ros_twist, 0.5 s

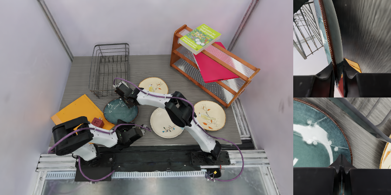R 344 124 30, 52 23 -83, 60 -79 16, 0. L 212 183 43, 85 6 -53, -53 2 -85, 9. Camera -194 16 980, 52 1 -85, -2 -100 -2

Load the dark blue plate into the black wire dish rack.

right_twist: {linear: {x: 0.038, y: -0.046, z: 0.094}, angular: {x: -0.01, y: 0.01, z: 0.00}}
right_gripper: {position: 0.000}
left_twist: {linear: {x: -0.044, y: -0.032, z: 0.066}, angular: {x: -0.01, y: 0.01, z: 0.00}}
left_gripper: {position: 0.000}
